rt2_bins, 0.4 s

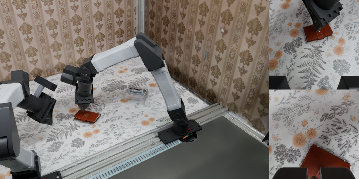R 272 34 61, 48 0 -88, -32 -93 -17, 0. L 201 196 111, 31 -58 -75, -90 -44 -3, 29. Camera -630 252 762, 74 -39 -55, -47 -88 0

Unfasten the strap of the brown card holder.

0 135 120 132 141 131 159 255 136 100 120 129 130 141 136
